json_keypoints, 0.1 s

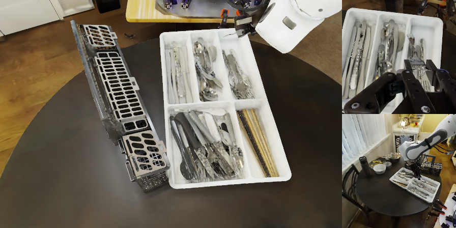R 408 18 195, -52 -15 -84, -23 97 -3, 27. Camera 825 -152 569, -46 -2 -89, -2 100 -1
{"arm": {"points": [470.2, 35.3, 296.2, 413.0, -5.0, 195.9, 402.3, 40.4, 194.7]}}

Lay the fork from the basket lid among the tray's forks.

{"arm": {"points": [484.0, 43.9, 246.6, 407.3, 20.1, 156.9, 404.2, 39.8, 156.5]}}
